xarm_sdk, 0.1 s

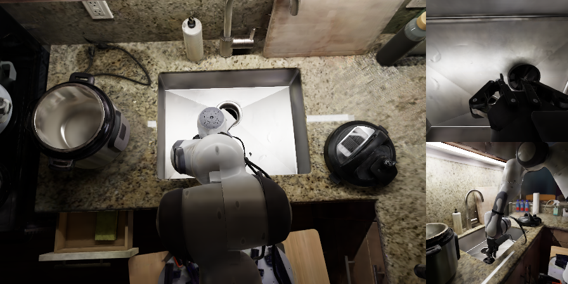R 493 -33 -134, 0 0 -100, 12 99 0, 35. Camera 242 4 989, 23 -4 -97, -15 -99 0
arm.set_servo_cartesian([492.6, -32.8, -134.3, -179.8, 0.1, 173.3])
arm.set_gripper_position(338)

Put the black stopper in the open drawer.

arm.set_servo_cartesian([495.7, -32.6, -142.5, -179.9, -0.2, 173.3])
arm.set_gripper_position(0)
